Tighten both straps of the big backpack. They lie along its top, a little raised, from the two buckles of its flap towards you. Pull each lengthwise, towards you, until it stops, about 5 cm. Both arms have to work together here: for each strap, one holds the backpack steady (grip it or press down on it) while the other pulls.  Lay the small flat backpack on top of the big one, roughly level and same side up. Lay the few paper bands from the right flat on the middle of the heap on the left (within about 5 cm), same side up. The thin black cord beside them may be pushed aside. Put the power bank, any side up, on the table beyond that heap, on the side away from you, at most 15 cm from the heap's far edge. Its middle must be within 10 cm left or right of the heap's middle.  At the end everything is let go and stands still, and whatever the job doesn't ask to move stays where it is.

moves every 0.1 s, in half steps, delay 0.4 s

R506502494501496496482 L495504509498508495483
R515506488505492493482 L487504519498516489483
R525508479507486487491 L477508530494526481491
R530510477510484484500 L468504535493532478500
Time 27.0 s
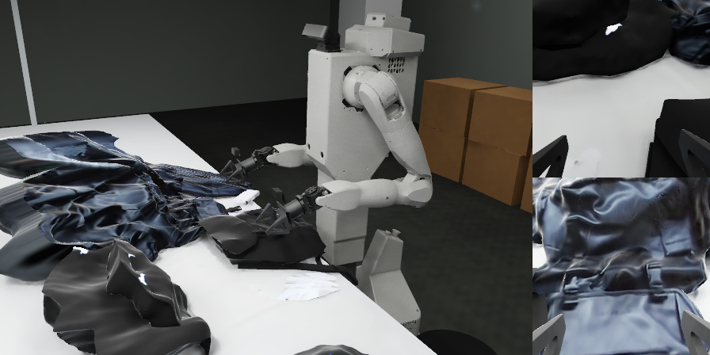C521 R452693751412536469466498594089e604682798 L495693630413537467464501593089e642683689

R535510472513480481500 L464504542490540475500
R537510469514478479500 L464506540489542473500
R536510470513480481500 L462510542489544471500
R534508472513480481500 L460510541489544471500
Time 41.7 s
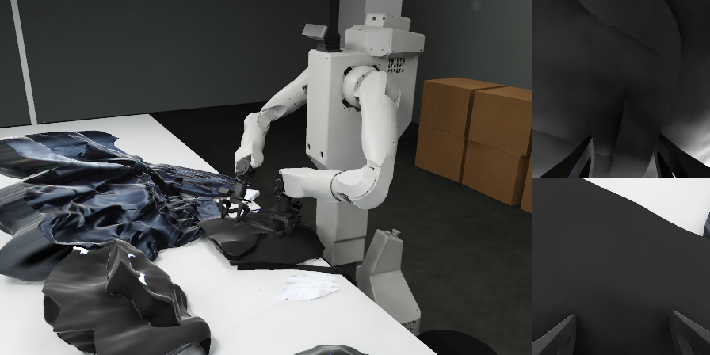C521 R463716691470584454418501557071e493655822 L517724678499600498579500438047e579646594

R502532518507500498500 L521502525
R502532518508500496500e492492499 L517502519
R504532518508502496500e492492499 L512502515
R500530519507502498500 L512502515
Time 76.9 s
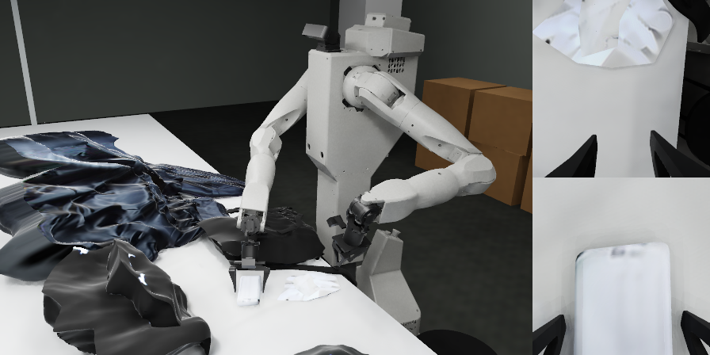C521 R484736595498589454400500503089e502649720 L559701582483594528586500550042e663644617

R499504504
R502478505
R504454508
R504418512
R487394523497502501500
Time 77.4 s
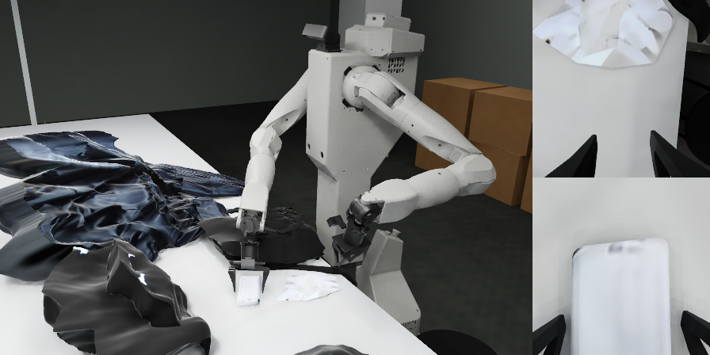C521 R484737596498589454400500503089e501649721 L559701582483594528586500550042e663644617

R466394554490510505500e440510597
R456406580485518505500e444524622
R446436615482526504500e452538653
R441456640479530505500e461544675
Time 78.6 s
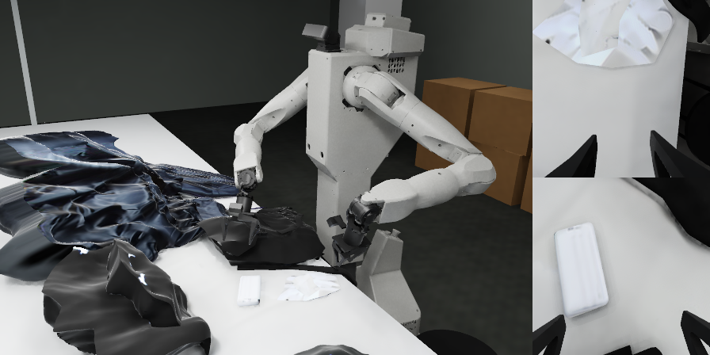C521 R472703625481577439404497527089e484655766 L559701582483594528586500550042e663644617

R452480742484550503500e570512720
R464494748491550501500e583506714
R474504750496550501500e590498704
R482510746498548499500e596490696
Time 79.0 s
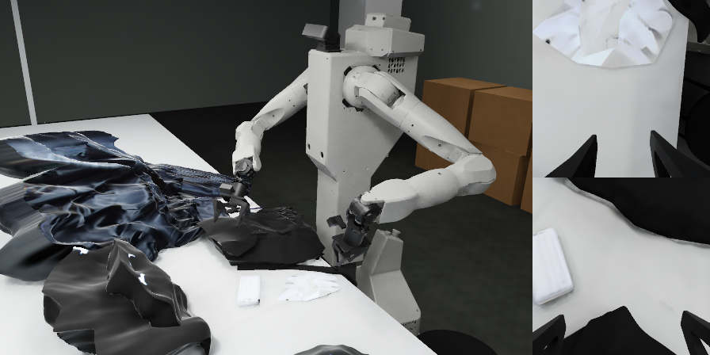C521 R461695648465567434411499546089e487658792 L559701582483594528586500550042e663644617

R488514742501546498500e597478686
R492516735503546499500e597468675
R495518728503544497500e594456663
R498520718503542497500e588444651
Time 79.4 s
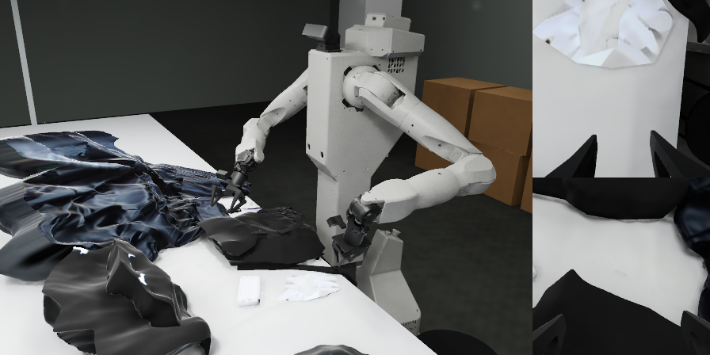C521 R456693673453564439421500561089e494659813 L559701582483594528586500550042e663644617

R500520708505538498500e582434640
R499520699505538498500e575424629
R500520691503536497500e566414617
R498520684503534497500e558406606
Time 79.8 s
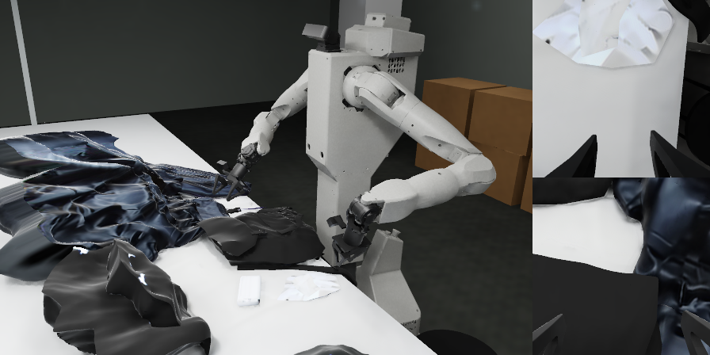C521 R453694708440564452439502579089e508654839 L559701582483594528586500550042e663644617

R497528675505526498500e548396596
R496536671505522498500e539388586
R495550662503512497500e531384575
R490558658503506499500e525386562
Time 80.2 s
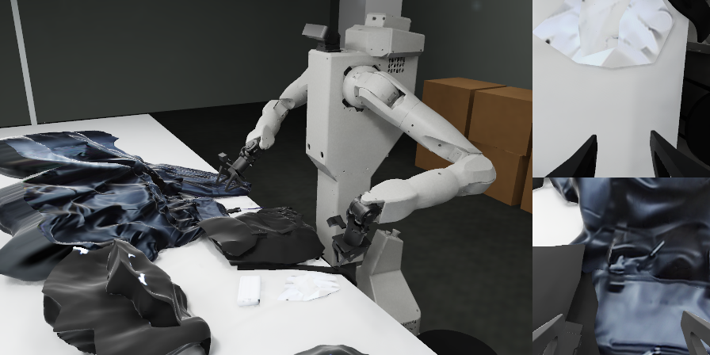C521 R451696738432565466457502590089e518642858 L559701582483594528586500550042e663644617

R486570657504504499500e517400548
R486576652507504498500e513418534
R487586608507502498500
R490594564
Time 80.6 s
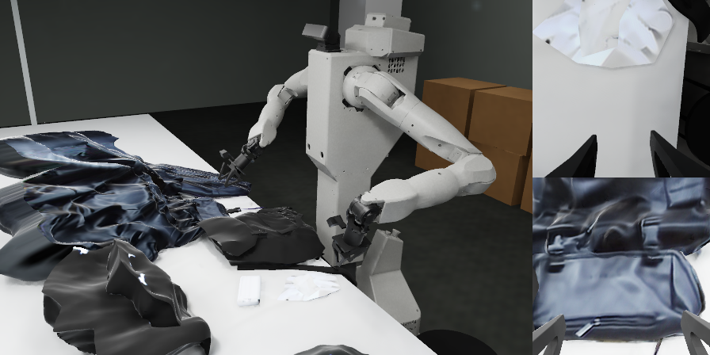C521 R450703764430565471464503593089e524626871 L559701582483594528586500550042e663644617

R498588518
R504578499
R501552492
R496534492
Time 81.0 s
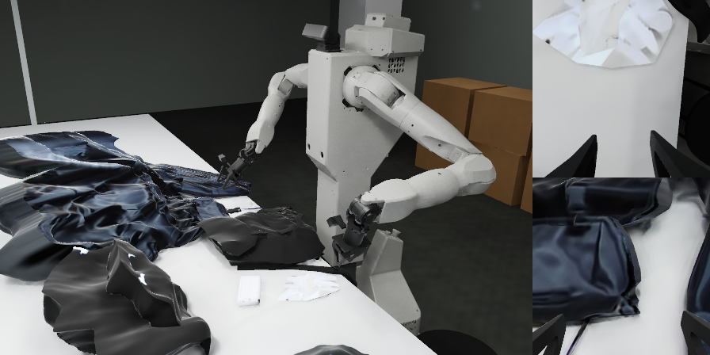C521 R446716786429566475465499594089e527616876 L559701582483594528586500550042e663644617

R495514496
R496502499
R496498501
R496498501
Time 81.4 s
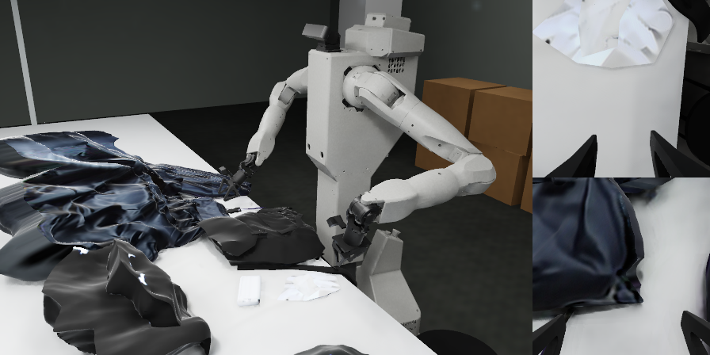C521 R447731786431567474465500594089e529626873 L559701582483594528586500550042e663644617

R496498501
R496498501
hold
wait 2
R496502501500500500467
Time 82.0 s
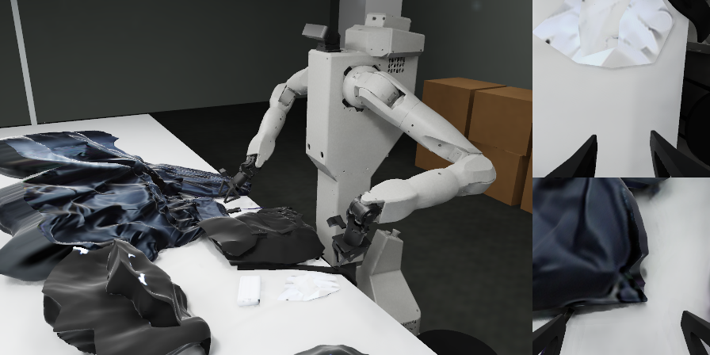C521 R447732786430567474466500594089e530628872 L559701582483594528586500550042e663644617

R491506501501500496467
R490508503501500496480
R491508501502500494500
R492510499502500494500
R490510499502500494500
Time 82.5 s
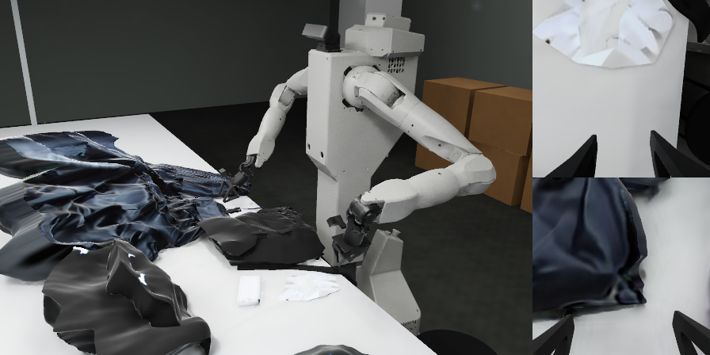C521 R446732787430567474465500594056e529628872 L559701582483594528586500550042e663644617

R487510500500500494500
R489510500500500494500
R489510502502500494500
R489510500503500492500
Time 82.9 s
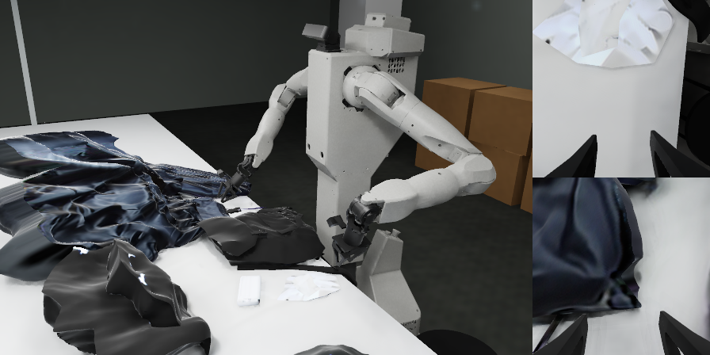C521 R444734787433570475465500594055e529629872 L559701582483594528586500550042e663644617

R487510500503500492500
R485510499502500494500
R487510500502500494500
R494508498
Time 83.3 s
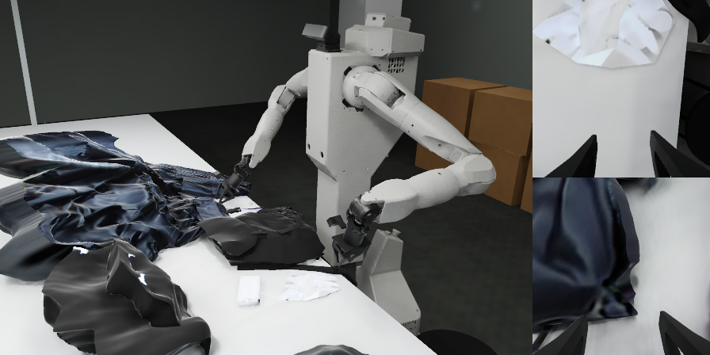C521 R442736788436573476465500594055e528630871 L559701582483594528586500550042e663644617

R497506497
R501508498
R502510501
R503510499
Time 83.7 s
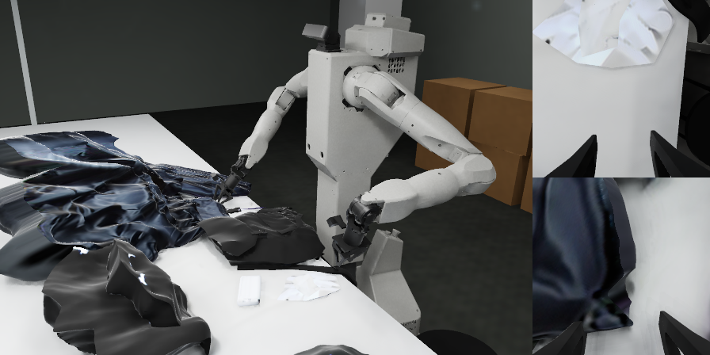C521 R439737788438575477465500594055e527632869 L559701582483594528586500550042e663644617

R501510498
R501510498
R500500500
R500500500
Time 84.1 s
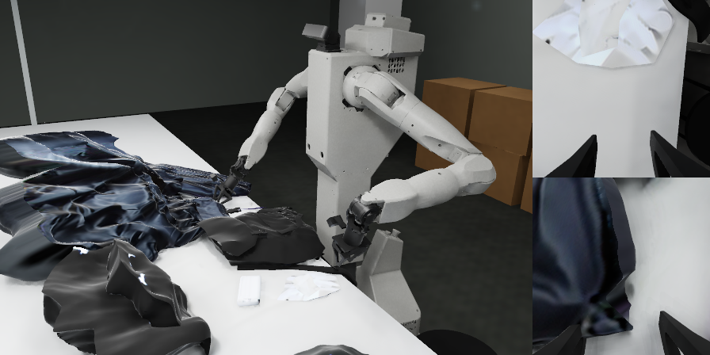C521 R439739788438575477465500594055e527633869 L559701582483594528586500550042e663644617

R503504499
R503504499
R497502497
R491502495
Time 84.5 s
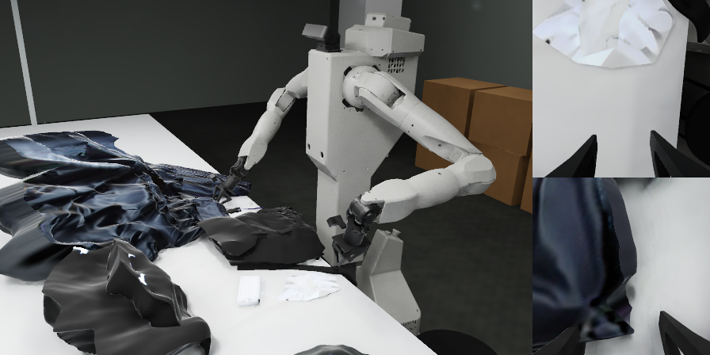C521 R438739788438575476465500594055e527633869 L559701582483594528586500550042e663644617

R493502495
R494502494
R493502495
R495502496
R497502497
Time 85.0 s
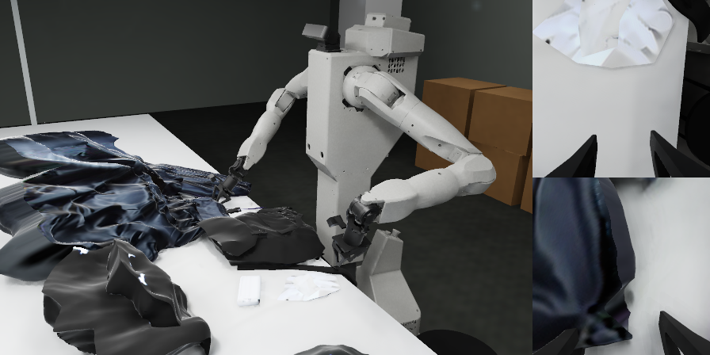C521 R437739788438575477465500594055e527634868 L559701582483594528586500550042e663644617

hold
R501502498
hold
R501502498
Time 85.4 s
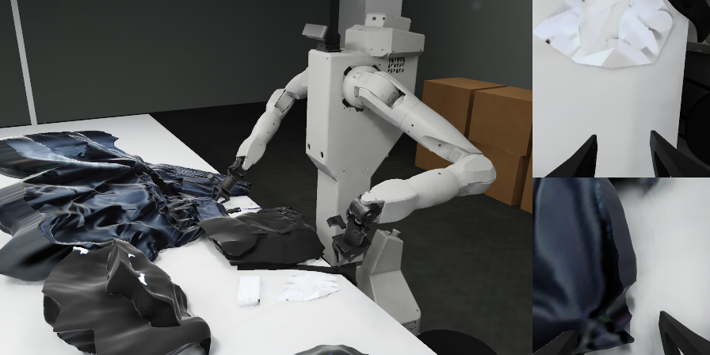C521 R436739787438575477465500594055e526634868 L559701582483594528586500550042e663644617

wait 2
R501502498499500502460
R501502498499500502460
R501502503502500501460
R500502506502500501474
R498500506502502501475
R499502504500502500475
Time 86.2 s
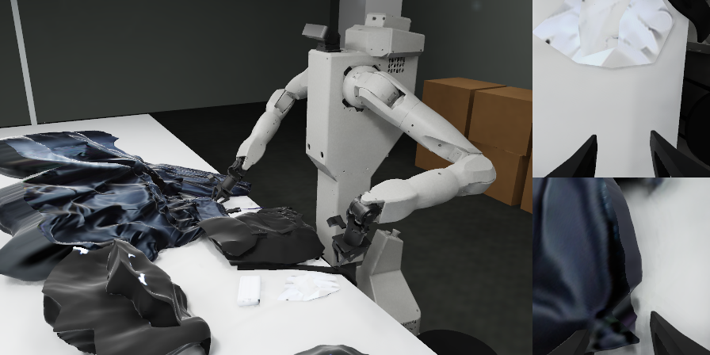C521 R436739786438575476464501593034e526635868 L559701582483594528586500550042e663644617

R501502504
R501502504
R501502504
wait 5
R507484515
R516468527
R517436525
R501406522498498506490
R488388521500500511490
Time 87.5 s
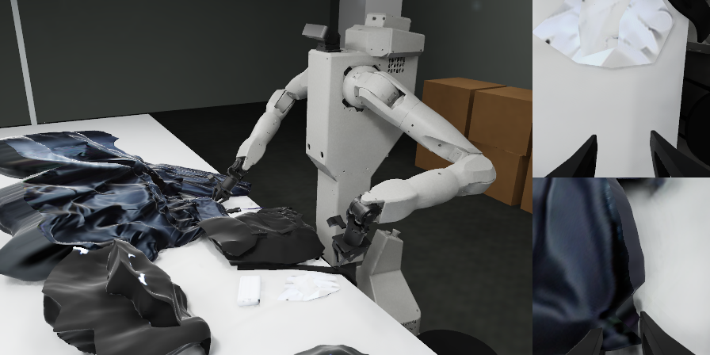C521 R437739786438575476465501594026e526633869 L559701582483594528586500550042e663644617

R484382515497500514490
R491380488490498516490
R497378473488496517490
R501396475489494513490
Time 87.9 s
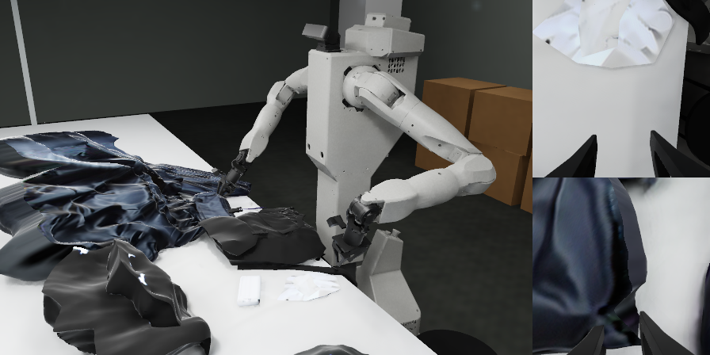C521 R441728793439577479465498594025e526621874 L559701582483594528586500550042e663644617

R500412477490494511490
R496446482493496508490
R497470478492496506490
R498484476492496504490
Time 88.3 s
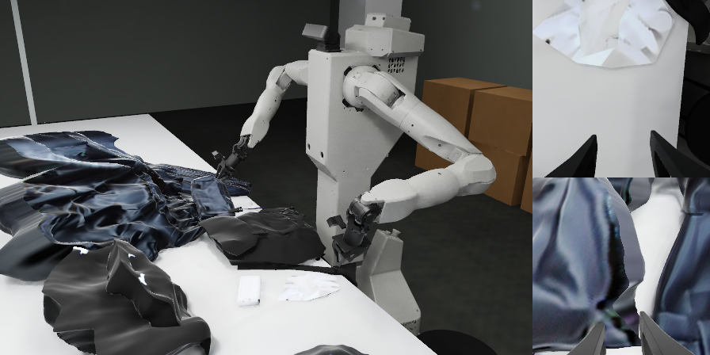C521 R441711795434572479466497594025e525606878 L559701582483594528586500550042e663644617

R501486473490496503490
R499484472490496503490
R499484474490496503490
R499486478493496502490
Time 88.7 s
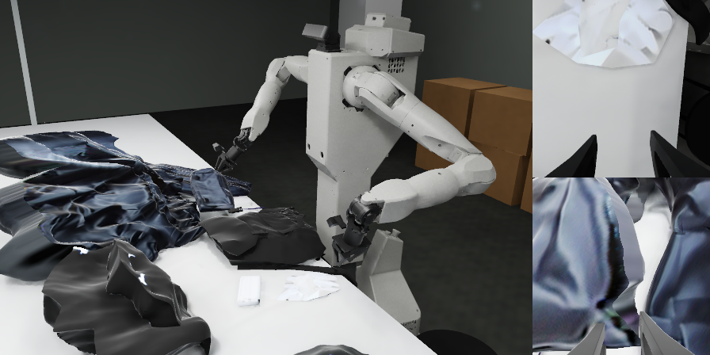C521 R440703796432570479466496594025e524598879 L559701582483594528586500550042e663644617

R498490489
R498494495
R497496497
R499498497
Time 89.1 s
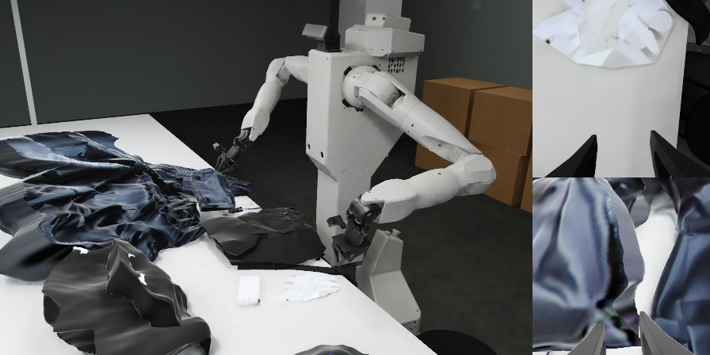C521 R441703794432569476465498594025e524598879 L559701582483594528586500550042e663644617

R499498497
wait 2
R501470490492498506490
R505444480484496509490
R515444459485496507490
R522462451492498506490
R527476437492498504490
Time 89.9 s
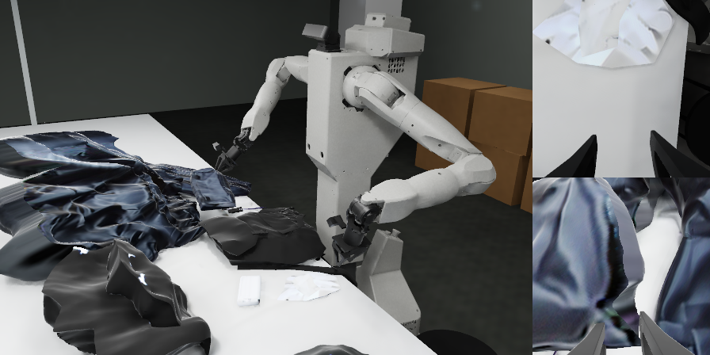C521 R441701792431568473465501594025e524596879 L559701582483594528586500550042e663644617

R523488453494496500490
R519494452
R520502445
R527502431
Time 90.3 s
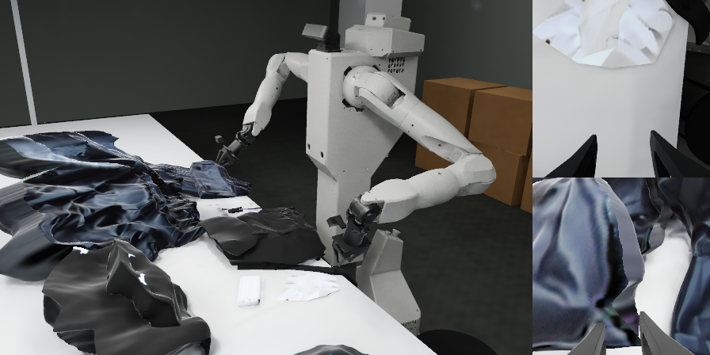C521 R444691783429561467462507592025e523594879 L559701582483594528586500550042e663644617

R529502436
R529500438
R522500440
R522500432
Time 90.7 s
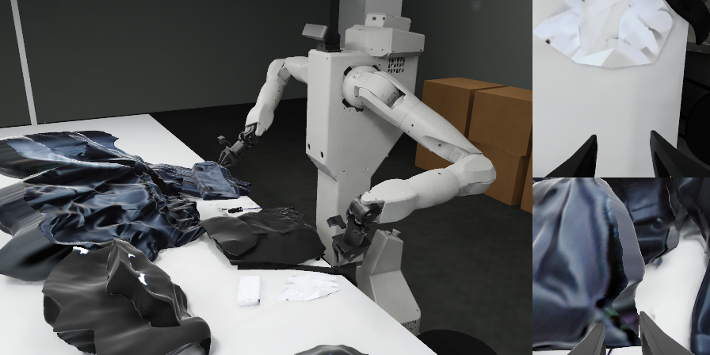C521 R447691773428561467463506593025e523602878 L559701582483594528586500550042e663644617

R525500435
R527498437
R526500439
R527500431e517600459
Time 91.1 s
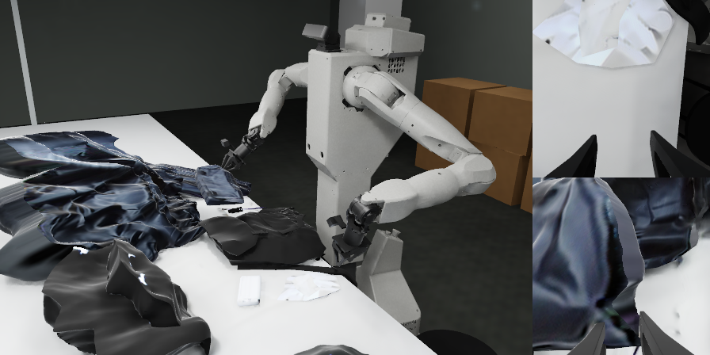C521 R451691762428562467463506593025e524615875 L559701582483594528586500550042e663644617

R525498435e518582466
R531500437
R536508436
R532504429
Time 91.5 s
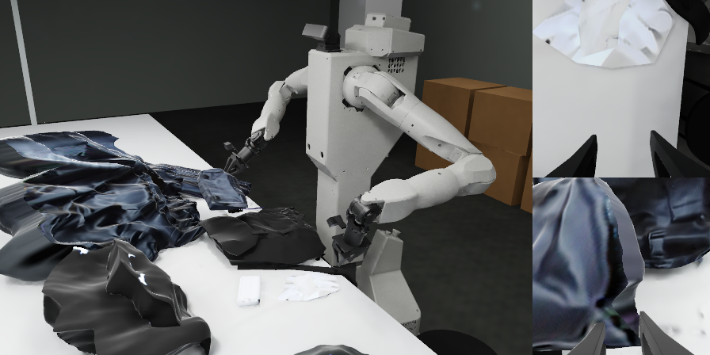C521 R455691753428562467463506593025e525627871 L559701582483594528586500550042e663644617

R523494436e521576452
R520490439e527578448
R527498437
R541510426
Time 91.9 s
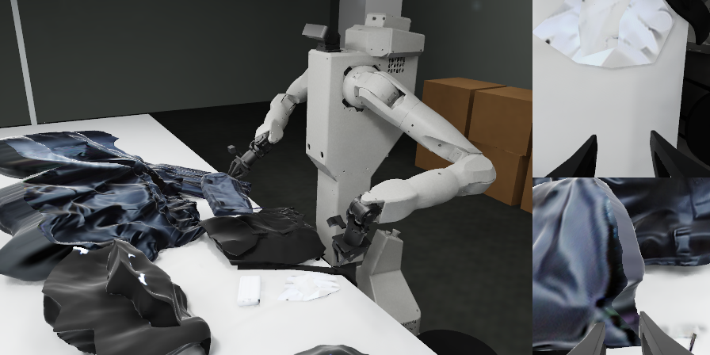C521 R461692740429562466462507592025e528644862 L559701582483594528586500550042e663644617

R530502439e546576438
R522510444e565582430
R528532444503502499490
R540552436505498493490e574580412
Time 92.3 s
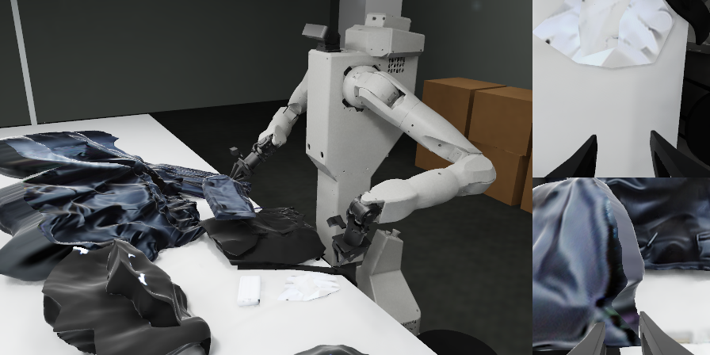C521 R465691728429562465461507592025e532658851 L559701582483594528586500550042e663644617

R535566449503498491490e570562429
R522568469503498492490e564542451
R513566492505500493490
R513554498505500493490
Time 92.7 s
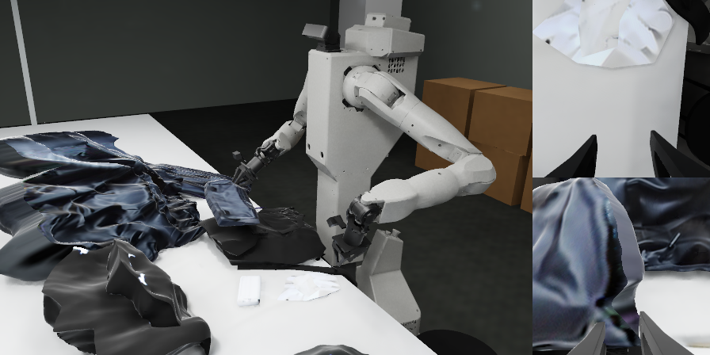C521 R467694719429561466462506592025e541671839 L559701582483594528586500550042e663644617

R510534497e549518475
R507526498503498497490e560522468
R518532498
R529540491503496492490
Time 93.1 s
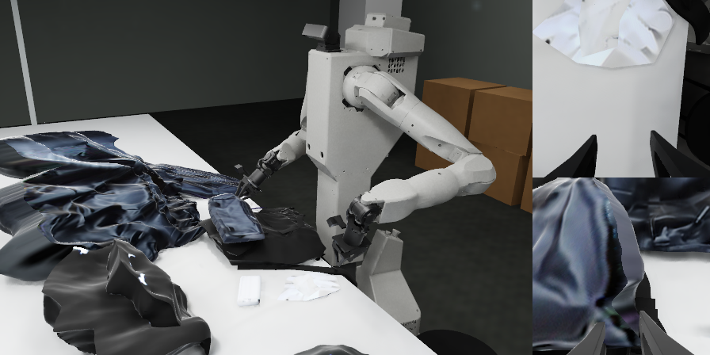C521 R469705715431564467462507592025e550678831 L559701582483594528586500550042e663644617

R522536497506496494490e544512478
R516534504508496494490e552514472
R522538504507500492490
R525540502507498492490
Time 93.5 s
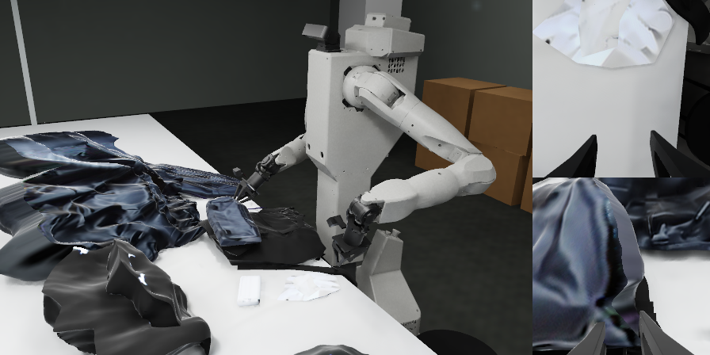C521 R467708714431564466463509592025e558681826 L559701582483594528586500550042e663644617

R520538505508498494490
R518530504508498494490e528506487
R518524504508498496490e528506487
R520522505508498494490
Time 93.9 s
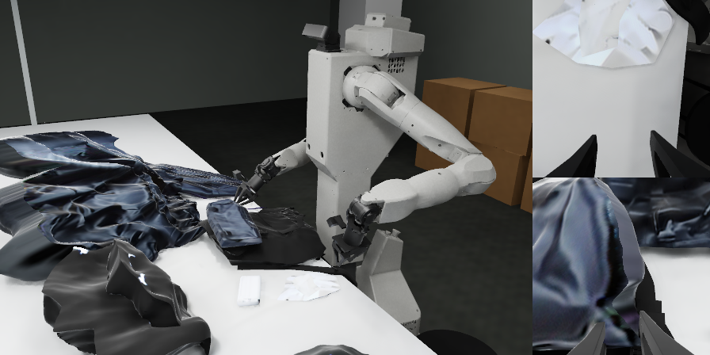C521 R467710714431564466463509592025e563683823 L559701582483594528586500550042e663644617

R519522507508498494490
R517522506508498496490
R520522505506498494490
R515516505506498496490
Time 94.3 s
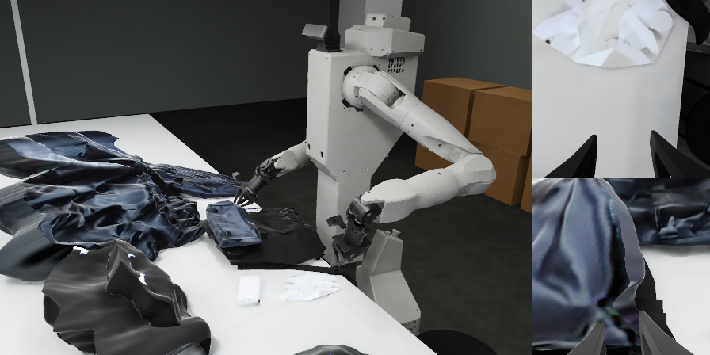C521 R467711713431564466462508592025e565684821 L559701582483594528586500550042e663644617

R511512504
R506508502
R502504501
hold
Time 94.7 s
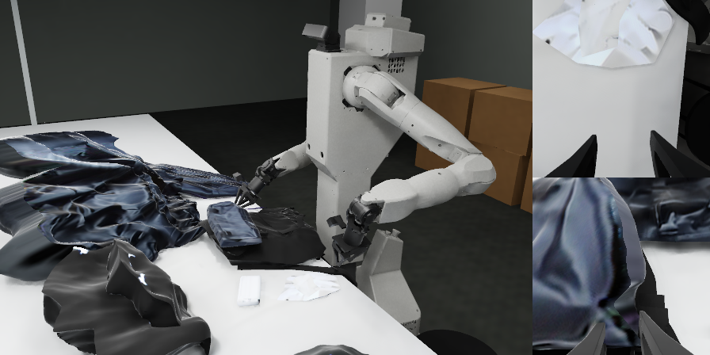C521 R468713714433566467462507592025e565684821 L559701582483594528586500550042e663644617

hold
R502502501500500500531
R500500500500500500531
R500500500500500500527
R498498499498500499507
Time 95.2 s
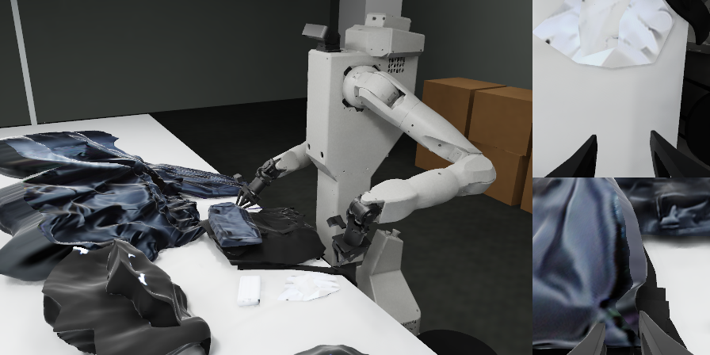C521 R469713714433566467462507592025e566684821 L559701582483594528586500550042e663644617

hold
hold
hold
hold
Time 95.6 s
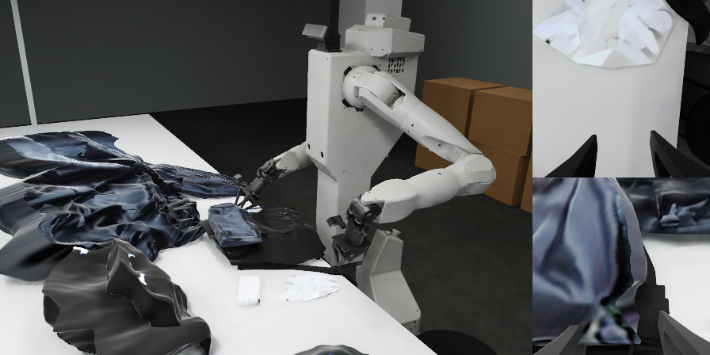C521 R469714714433567468461506592054e566684822 L559701582483594528586500550042e663644617

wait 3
R513486505
R526474509
R532454529
R535444544e558486521
R519440560e557482525
R514446560
R514458545
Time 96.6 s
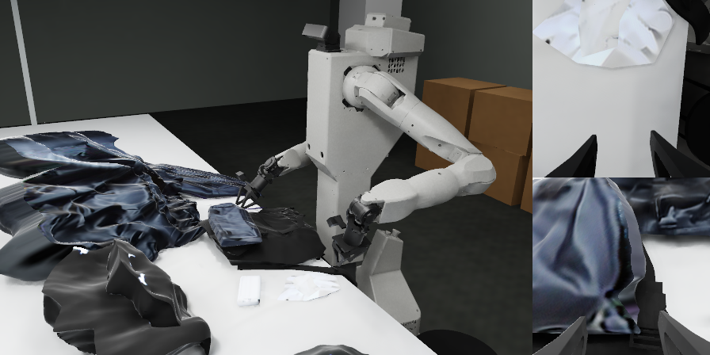C521 R473709716434567466461507592054e569682824 L559701582483594528586500550042e663644617

R503462546
R501474532
R504486518
R504494508
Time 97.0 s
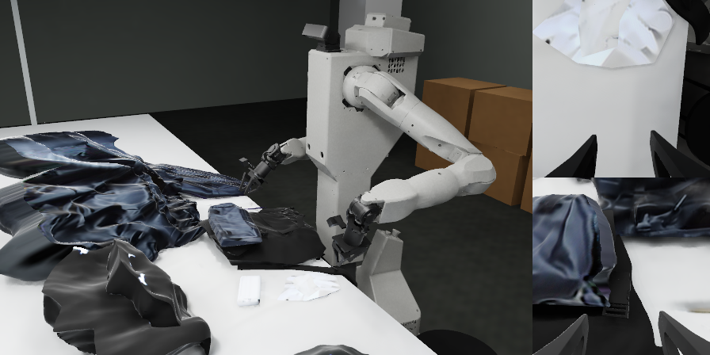C521 R475697727433567467462507592054e576679829 L559701582483594528586500550042e663644617

R503498503
Re510502495
hold
hold
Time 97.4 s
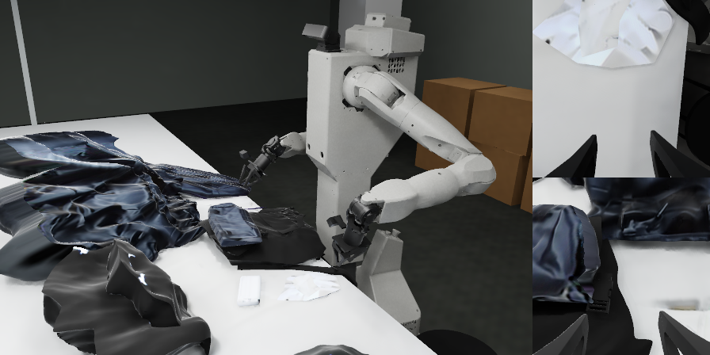C521 R474693732433567467462506592054e576677833 L559701582483594528586500550042e663644617

hold
hold
hold
hold
